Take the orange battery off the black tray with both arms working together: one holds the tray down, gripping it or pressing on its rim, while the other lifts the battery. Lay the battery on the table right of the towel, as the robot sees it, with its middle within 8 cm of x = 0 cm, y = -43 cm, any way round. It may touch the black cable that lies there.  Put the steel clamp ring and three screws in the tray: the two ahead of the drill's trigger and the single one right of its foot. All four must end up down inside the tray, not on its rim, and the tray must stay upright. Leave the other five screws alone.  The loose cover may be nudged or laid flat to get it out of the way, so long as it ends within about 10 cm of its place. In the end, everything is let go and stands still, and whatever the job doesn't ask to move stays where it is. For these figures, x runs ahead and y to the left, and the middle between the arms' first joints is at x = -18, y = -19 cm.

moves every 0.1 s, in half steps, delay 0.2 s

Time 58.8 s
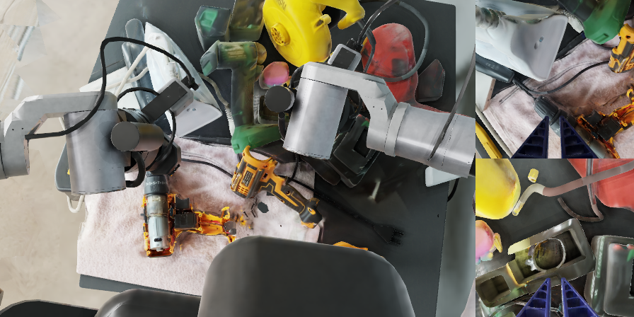C579 R541762324519592533587500451012e582671276 L472746304521595523573500432013e399659273

done
